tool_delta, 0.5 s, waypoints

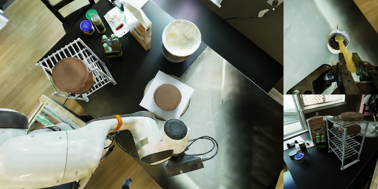R 129 709 -223, 14 86 -49, -96 -1 -28, 20. Camera 968, -4 99 11, 100 4 0

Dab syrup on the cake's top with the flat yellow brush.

R477499551502498502480
